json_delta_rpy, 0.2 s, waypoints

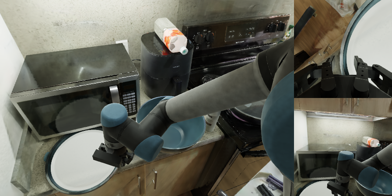R 478 319 34, 7 5 -100, 77 64 9, 40. Camera 124 418 683, 61 -42 -67, -57 -82 0

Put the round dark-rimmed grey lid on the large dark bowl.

{"arm": {"position": {"x": -2.6, "y": -1.0, "z": -4.7}, "rotation": {"roll": -0.2, "pitch": 0.6, "yaw": 0.0}, "grip": 0.00}}
